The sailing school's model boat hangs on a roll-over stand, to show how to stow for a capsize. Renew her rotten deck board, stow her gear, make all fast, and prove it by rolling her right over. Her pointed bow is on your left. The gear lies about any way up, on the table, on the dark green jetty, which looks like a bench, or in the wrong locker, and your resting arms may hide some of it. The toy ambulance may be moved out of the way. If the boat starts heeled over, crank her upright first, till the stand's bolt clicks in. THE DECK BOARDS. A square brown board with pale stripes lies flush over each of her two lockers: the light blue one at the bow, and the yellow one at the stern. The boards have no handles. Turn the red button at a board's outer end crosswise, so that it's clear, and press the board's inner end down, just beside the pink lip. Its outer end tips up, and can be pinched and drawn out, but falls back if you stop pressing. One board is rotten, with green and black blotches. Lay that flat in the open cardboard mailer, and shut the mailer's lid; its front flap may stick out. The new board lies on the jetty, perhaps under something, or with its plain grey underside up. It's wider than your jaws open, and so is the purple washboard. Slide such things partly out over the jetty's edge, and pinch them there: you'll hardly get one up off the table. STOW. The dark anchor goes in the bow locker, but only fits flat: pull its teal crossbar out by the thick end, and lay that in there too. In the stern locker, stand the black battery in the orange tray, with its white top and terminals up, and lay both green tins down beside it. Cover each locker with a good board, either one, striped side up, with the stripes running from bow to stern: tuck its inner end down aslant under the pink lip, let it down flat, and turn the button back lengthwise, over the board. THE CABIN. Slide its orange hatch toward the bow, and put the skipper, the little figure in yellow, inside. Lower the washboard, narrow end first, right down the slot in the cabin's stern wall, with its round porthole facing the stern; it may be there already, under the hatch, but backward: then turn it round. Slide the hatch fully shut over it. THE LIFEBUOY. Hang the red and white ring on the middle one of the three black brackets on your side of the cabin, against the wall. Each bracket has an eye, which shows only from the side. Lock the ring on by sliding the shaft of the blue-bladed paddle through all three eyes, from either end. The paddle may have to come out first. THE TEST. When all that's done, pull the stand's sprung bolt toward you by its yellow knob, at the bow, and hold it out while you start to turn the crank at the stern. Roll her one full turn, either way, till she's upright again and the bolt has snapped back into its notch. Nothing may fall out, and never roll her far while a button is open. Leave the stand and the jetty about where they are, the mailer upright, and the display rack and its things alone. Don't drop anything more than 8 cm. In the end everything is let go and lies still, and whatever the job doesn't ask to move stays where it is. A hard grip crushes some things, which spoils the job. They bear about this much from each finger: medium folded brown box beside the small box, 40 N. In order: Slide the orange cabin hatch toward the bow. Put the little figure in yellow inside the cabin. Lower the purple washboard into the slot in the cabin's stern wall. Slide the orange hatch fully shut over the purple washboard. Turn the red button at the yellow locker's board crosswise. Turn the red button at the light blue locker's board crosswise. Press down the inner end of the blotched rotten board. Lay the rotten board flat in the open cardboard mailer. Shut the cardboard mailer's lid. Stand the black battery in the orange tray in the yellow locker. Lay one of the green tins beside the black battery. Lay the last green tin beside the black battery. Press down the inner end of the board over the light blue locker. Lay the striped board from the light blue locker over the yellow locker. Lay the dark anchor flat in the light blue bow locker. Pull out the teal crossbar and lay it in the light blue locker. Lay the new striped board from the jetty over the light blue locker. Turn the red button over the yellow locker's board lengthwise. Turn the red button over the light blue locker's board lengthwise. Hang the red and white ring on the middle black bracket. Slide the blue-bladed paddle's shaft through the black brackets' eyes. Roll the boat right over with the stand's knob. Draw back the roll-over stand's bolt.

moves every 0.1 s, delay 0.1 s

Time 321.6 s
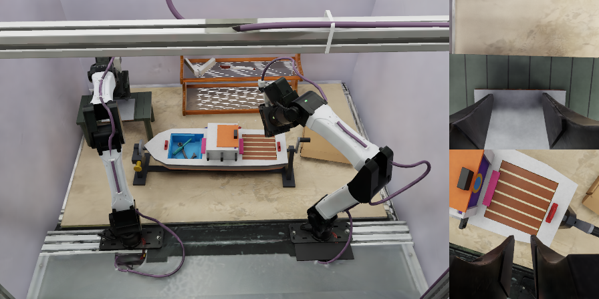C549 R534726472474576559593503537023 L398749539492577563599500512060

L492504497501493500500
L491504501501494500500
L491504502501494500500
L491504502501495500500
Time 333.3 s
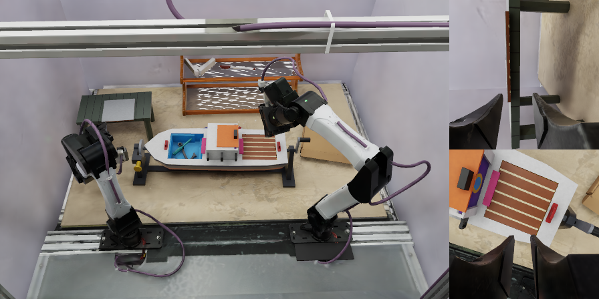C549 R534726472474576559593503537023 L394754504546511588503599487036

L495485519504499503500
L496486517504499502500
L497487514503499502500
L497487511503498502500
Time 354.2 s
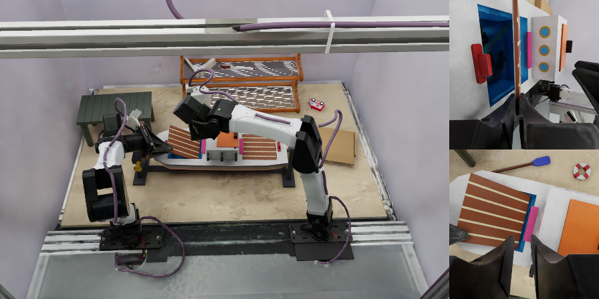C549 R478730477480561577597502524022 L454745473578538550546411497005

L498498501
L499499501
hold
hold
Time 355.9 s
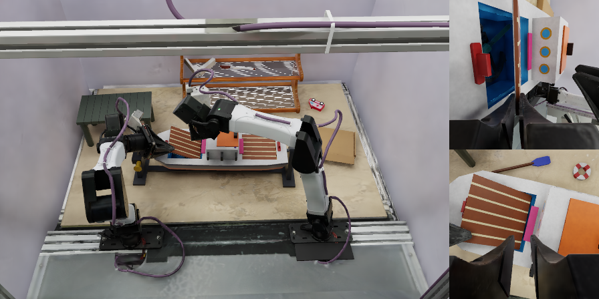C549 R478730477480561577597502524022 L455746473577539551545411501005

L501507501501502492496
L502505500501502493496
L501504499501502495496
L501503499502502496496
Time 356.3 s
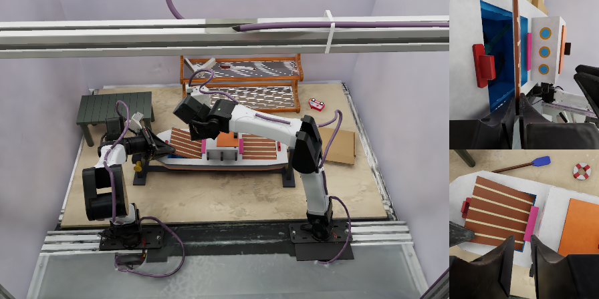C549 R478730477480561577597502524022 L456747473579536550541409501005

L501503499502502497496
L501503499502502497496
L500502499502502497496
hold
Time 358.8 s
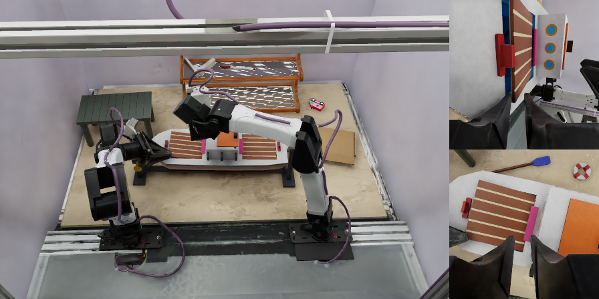C549 R478730477480561577597502524022 L452750471579532551537407501016

L492489490501503501500
L492483491502502501500
L493473492502502501500
L495464493503503501500
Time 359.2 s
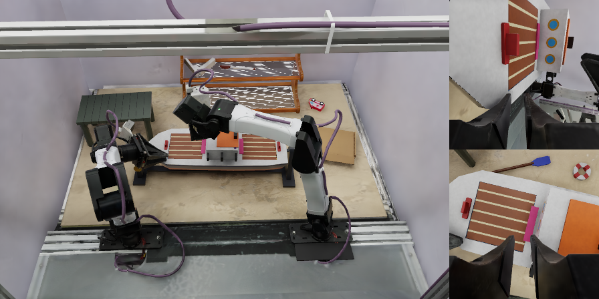C549 R478730477480561577597502524022 L449750468579533551537407503016

L497469494503503500500
L499478495502503500500
L501489494
L502492496
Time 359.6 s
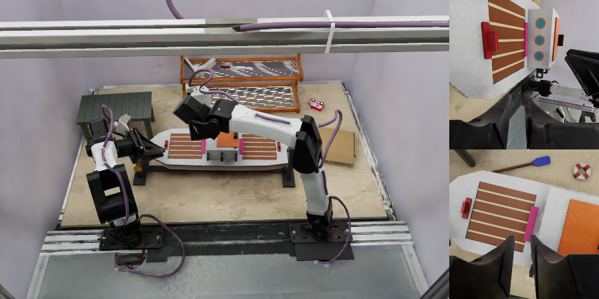C549 R478730477480561577597502524022 L448743468579533551538408501016

L501490499
L500490500503502500500
L500490500503502500500
L500493500
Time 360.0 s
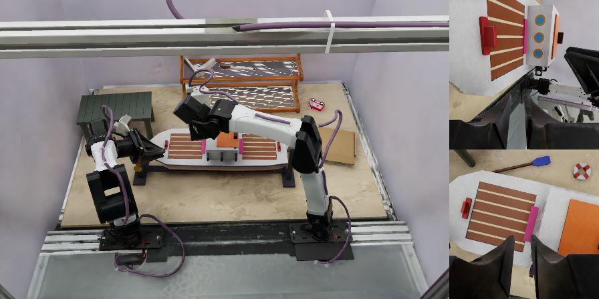C549 R478730477480561577597502524022 L448742467580533550538408501016

L500497500
hold
hold
hold
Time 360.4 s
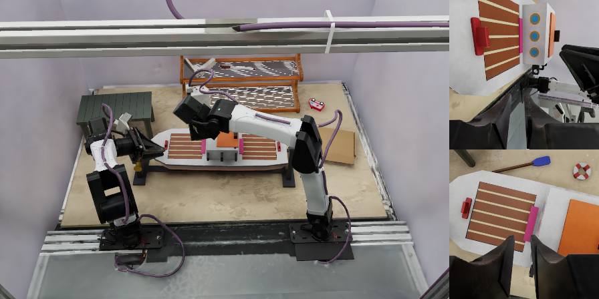C549 R478730477480561577597502524022 L448741467581532549538408499016

hold
R513496507497502497518 L500501504498500505524
R526493514493503495518 L500501506496501509524
R537489520490503492514 L500502509495502514518
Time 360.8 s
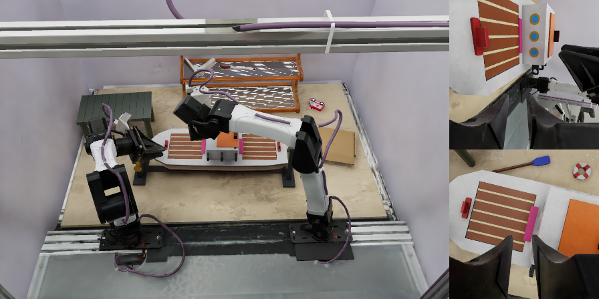C549 R479730477480562576597501524033 L448740467581533549538408499030

R532489518492503494500 L500507506495501513500
R536495515490502492500 L500511505493501515500
R538503509488501490500 L499513505492501517500
R545503511485501490500 L499510508491501519500
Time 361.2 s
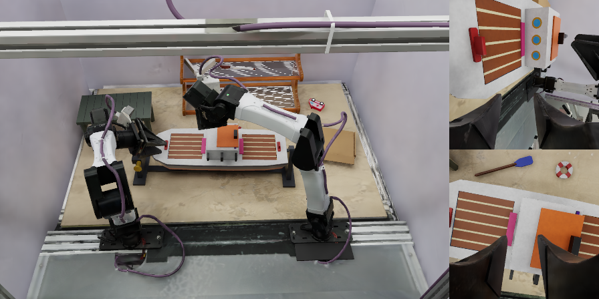C549 R487726484486566574598500519040 L448739469579540547546411499040

R536500510489502493500 L499510506493501516500
R538503508488502493500 L498512505493500516500
R539506503486501493500 L497513505492500518500
R546506503484501493500 L498510508492501520500
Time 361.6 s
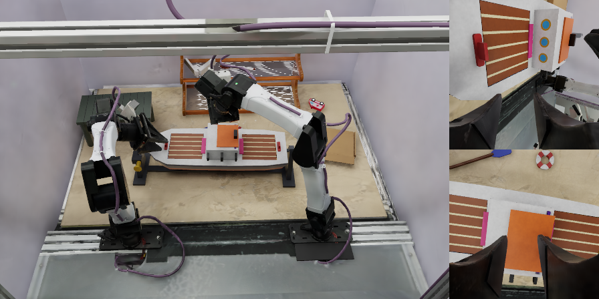C549 R499728487493576565599495516040 L449738472573553543558418502040

R537502503488501495500 L497509507494501517500
R538503500487502496500 L496510506494500517500
R538504495487501498500 L495511505492500518500
R545507494484502498500 L496510507492501520500
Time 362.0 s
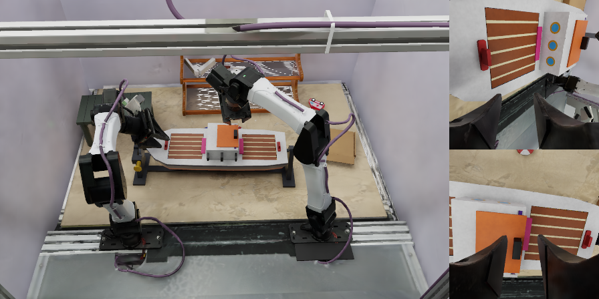C549 R509731490500583555599492513040 L449738474567564538568427503040

R539504495488502499500 L496509506494500517500
R540508491486502499500 L495511504494500518500
R538514486485501499500 L494511504493500519500
R543519485482502499500 L495508507493501521500
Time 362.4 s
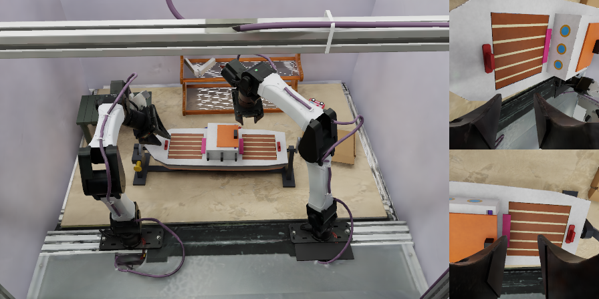C549 R519732491502588548599493509040 L449738476560572534576435504040

R547520484481504500500 L495509509493501522500
R545520481481504502500 L493511507492501524500
R540519479482503503500 L493511505492501523500
R535517477483503505500 L492511504492500523500
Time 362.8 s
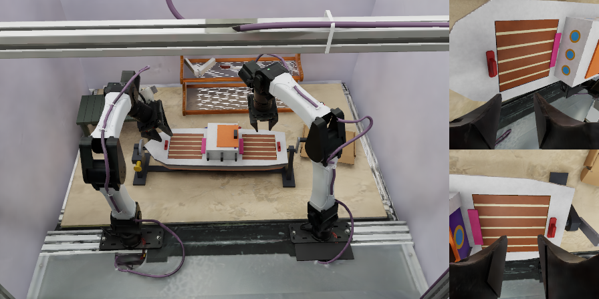C549 R534740488505595531600494504040 L451738480548583528586449503040

R529514479485503505500 L491512502493500521500
R523512479486502505500 L491511501494499520500
R519510482488502505500 L491510501495499518500
R515508483489501505500 L491509501495499516500
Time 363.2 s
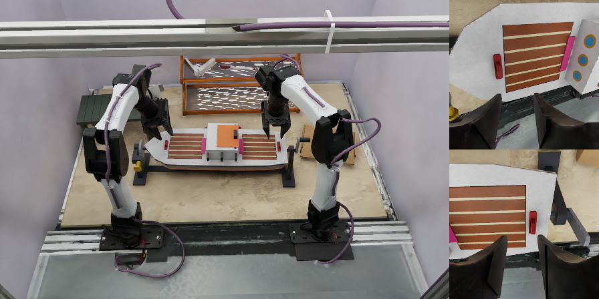C549 R542744484503598520600497499040 L450739481537590523592461503040

R511504486492500503500 L492508500497498512500
R506501488494499502500 L492510501495499517500
R503498490496499502500 L493512502494500521500
R503499490496499501500 L495512503494501520500
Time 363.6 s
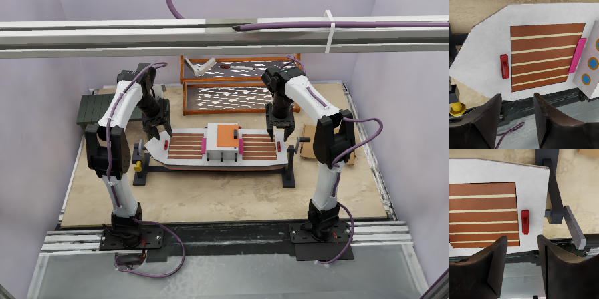C549 R545746482500599514600500497040 L450740482528594519596472502040

R504499491496499501500 L493514501494500520500
R504499491496499500500 L489514498495498520500
R504499492497499500500 L489513499495499521500
R504499493 L491512500496499520500
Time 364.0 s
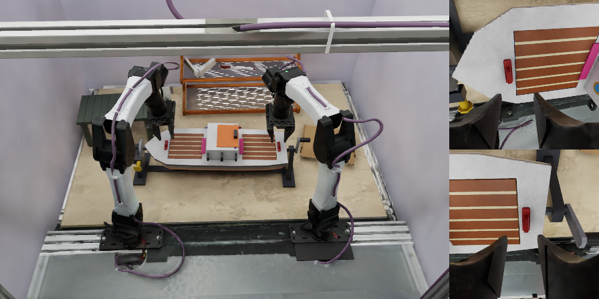C549 R545746481499599513600501498040 L450743483515598513599485499040

R503499496 L492510500497498516500
R501500498 L491507499499497512500
L491503499500497509500
L492502499500497508500
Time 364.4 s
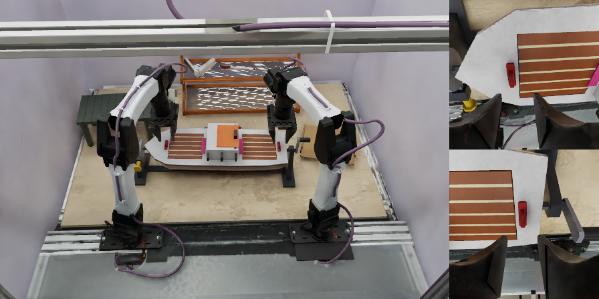C549 R546746479499599511600501498040 L450745483507599510600493498040

L493502499500497507500
L494502499500498506500
L496501500501498505500
L497501500500499503500
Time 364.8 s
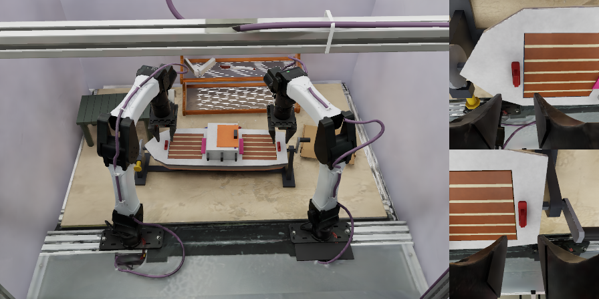C549 R546746479499599511600501498040 L449745483502599510600498500040

hold
hold
hold
hold
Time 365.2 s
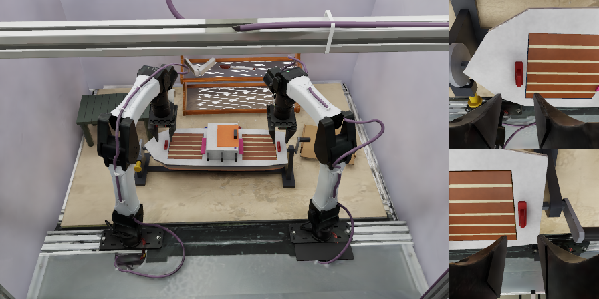C549 R546746479499599511600501498040 L448745483500599510600500501040

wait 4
R500506501497501500500 L501505500498501500500
R500510501495501500500 L501510500496501500500
R500514501494500500500 L501513500495501500500
R500516501493500500500 L501513500495501499500
R501513501494501500500 L501509499496501499500
R501512502495501500500 L500508498496500499500
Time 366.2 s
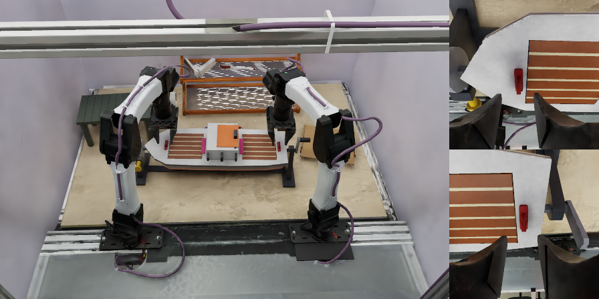C549 R546748479500600508600501498040 L448748483498600506600502501040

R501511502495501501500 L500509498496501499500
R501513501494500501500 L500511498495501499500
R501514501494500500500 L500512498495501498500
R501511501495500500500 L500509498496501498500
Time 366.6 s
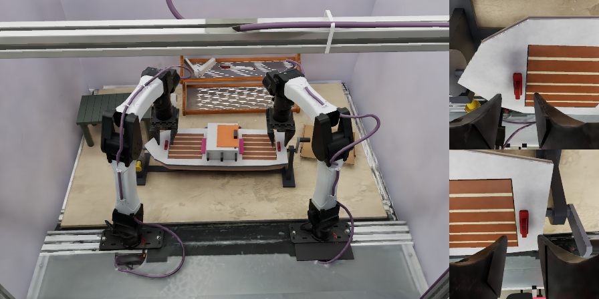C549 R546751480499600505600501498040 L449750483498600503600502500040

R501508500496500500500 L500506497497501498500
R501505500497500500500 L500504497
R502504500 L499504497
R502504500 L499504497
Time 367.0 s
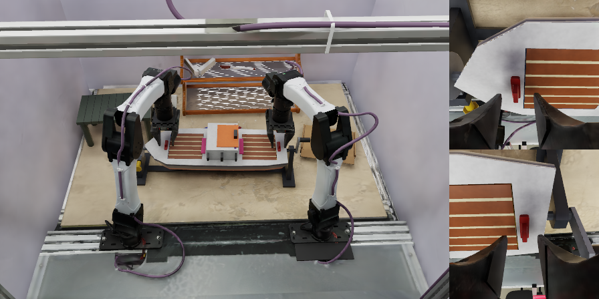C549 R545752480499600503600501497040 L449751483499600502600501500040

R502504500 L499504497
R502504500 L499504497
R501503500 L498504498
L498503498
L499502500
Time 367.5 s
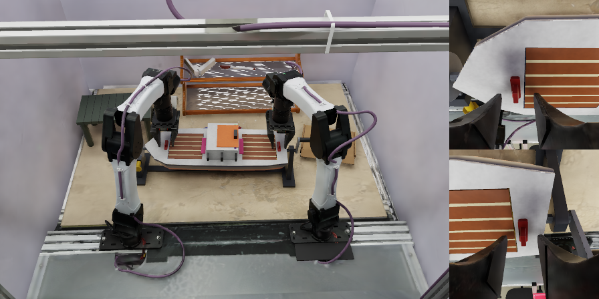C549 R546753480500600501600500497040 L449752483500600500600500499040

hold
hold
hold
R501499499500500500460 L500500500501500500460
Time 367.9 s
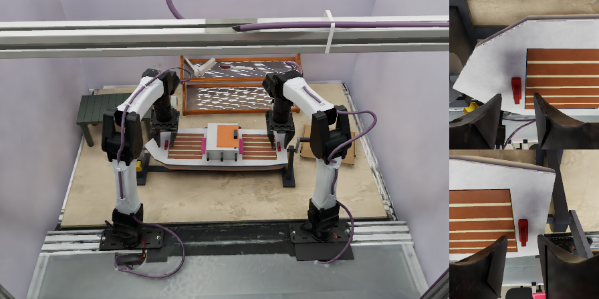C549 R546753480499600501600501498040 L449752483500600500600500499040

R501499499500500500460 L500500500500500501460
R500499499500500500473 L500500500500500501474
R498499499500500501495 L501499500500500500495
R499499499500500501495 L500499500501499500495
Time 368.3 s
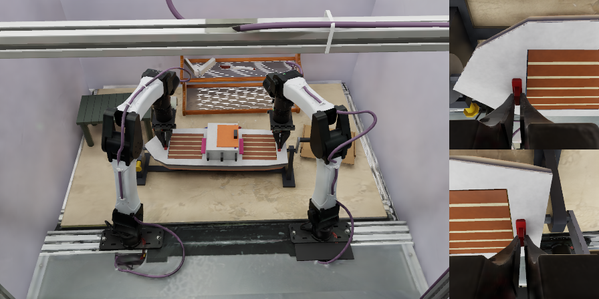C549 R546753480500600501600500498006 L449752483500600500600500499006

R499499500500500501495 L500499500501499500495
R499499500500482500495 L500499500501518501495
R499499500500464500495 L500499500501536501495
R499499500500448499495 L499499500501553501495
R500499502501439499495 L500499500500562501495
R500499502501434498495 L499499500500567502495
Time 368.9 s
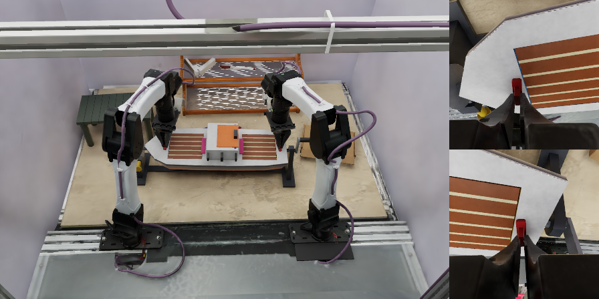C549 R546753480499600501597501525006 L449752483500600501596500472006

R501499502500432498495 L499499500500569502495
R501499502500431498495 L499499500500570502495
R501499502501430498495 L499499500501571502495
R501499501501430498495 L499499500501571502495
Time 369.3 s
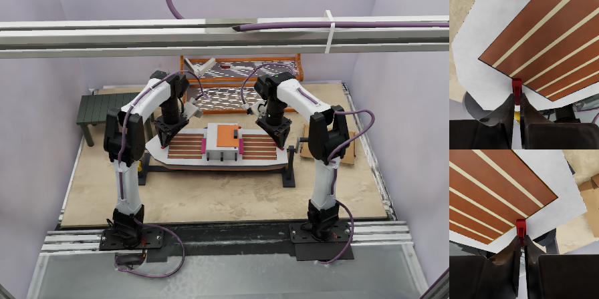C549 R546753480499600500566501576006 L449752482500600500562500422006

R501499501502430498495 L499499500501571501495
R501499501501448498495 L499499500501552501495
R501499501501466499495 L499499500500534501495
R501499501501482499495 L499499500500518501495
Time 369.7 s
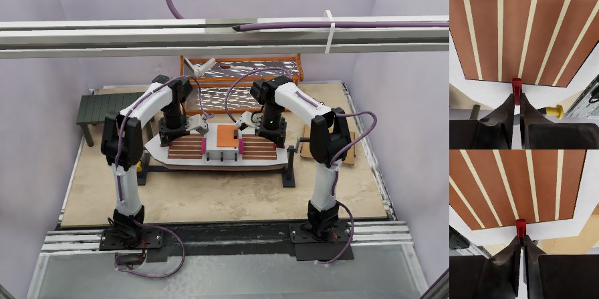C549 R546753480500600499514501599006 L449752482500600500510500400006

R502499501501490499495 L499499500500510501495
R501499500501494499495 L499499500501506501495
R501499500502495499495 L499499500501505501495
R501499500502497499495 L499499500501503500495
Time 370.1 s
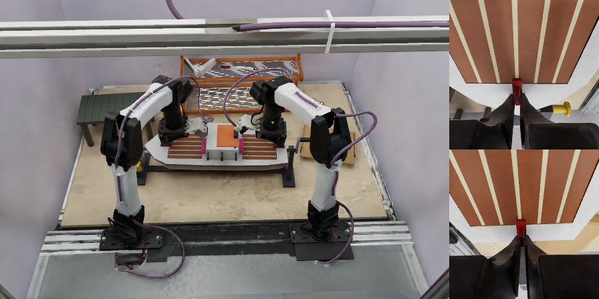C549 R546753480500600498504502600006 L449752482500600499500499400006

hold
R500499500501500500525 L499498500500500500525
R500498499500501500525 L499498499500500500525
R500496499500501500522 L499496499500499500522
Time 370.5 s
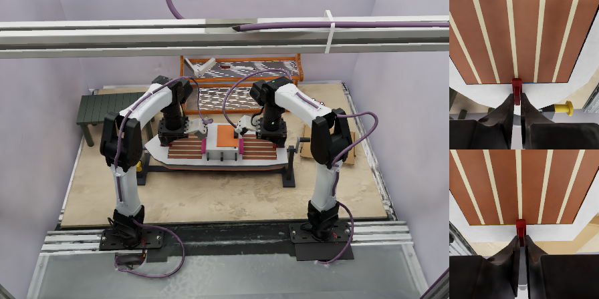C549 R546753480500600499501501600018 L449752482500600500497500400018

R499494500 L500495499
R498481500500501508500 L500482499500499492500
R497468500501501515500 L501469498499499485500
R496468501501501515500 L502469499500499485500
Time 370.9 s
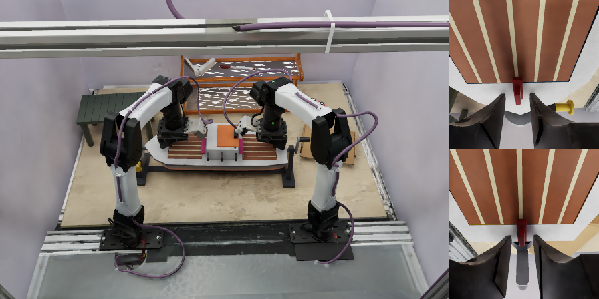C549 R547753480500600499501501600030 L449752482501600500496500400030

R496472501502501513500 L503472499501499488500
R495482499501500508500 L506481495500500492500
R494491498499500505500 L507488494499500495500
R495492500499501505500 L507489496499500495500
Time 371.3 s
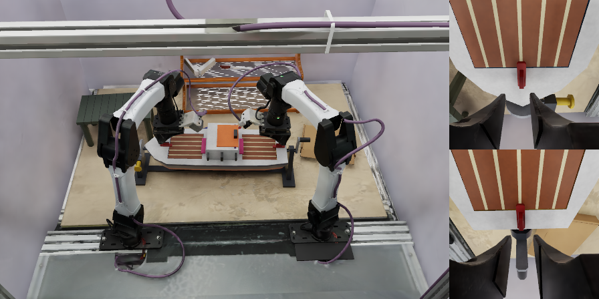C549 R547747480492600501501499600030 L447747483509600501497501400030

R495492500499501505500 L506489497500499496500
R495493501500501504500 L505490498500499496500
R497496501 L503494498
L502497498
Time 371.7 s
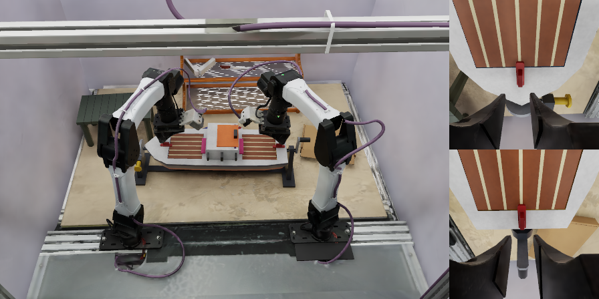C549 R546746480489599500501500600030 L449745483511599500497501400030

hold
hold
hold
hold
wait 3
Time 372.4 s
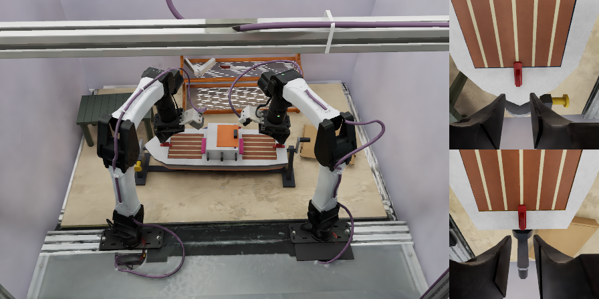C549 R545746480487599500501500600030 L449745482513599500497500400030

hold
R500497501498508500540
R500495502497516501540
R499494504496524502540
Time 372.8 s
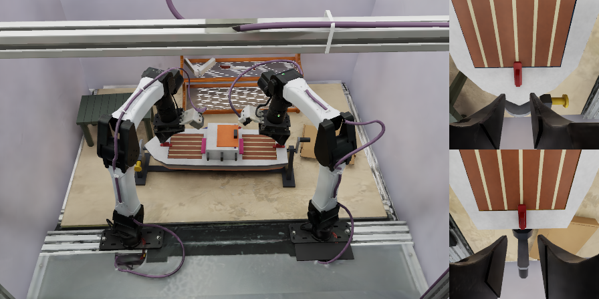C549 R545744480487599501503500600054 L449745482513599500498500400030

R497498504494528502515
R495501503492529502510
R493501504492530502500
R492501506492530502500
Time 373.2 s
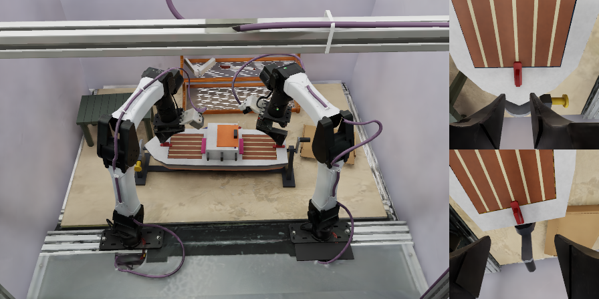C549 R545742482485599502527502596082 L449745482513599500498500400030

R491501507492531502500
R490502509491531502500
R489504510491531503500
R488505512491531503500
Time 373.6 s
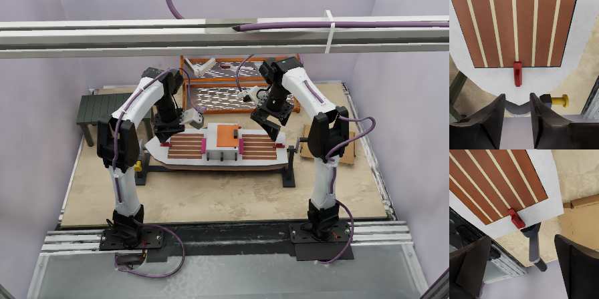C549 R543740485483599502552507585082 L449745482513599500498500400030

R488505513491531503500
R486505515493530503500
R486506516494530504500
R485507516494530504500
